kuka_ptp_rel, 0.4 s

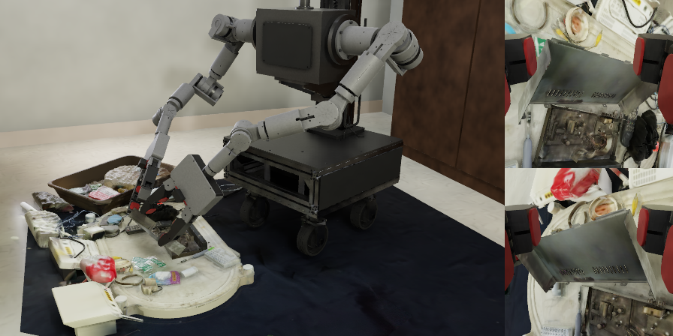R joints 108 -59 49 67 -102 19 7, 651 -279 188, 65 45 -61, -8 -76 -64, 106. L joints -125 -108 149 -38 -30 29 -52, 688 -100 183, 37 -58 -72, -6 -79 61, 106. Torso joints 103. Base. Camera 1476 1264 953, -63 -70 -34, -74 67 0

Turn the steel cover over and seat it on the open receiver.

SET_base({forward 2.6, left 8.4, turn_left -2.23})
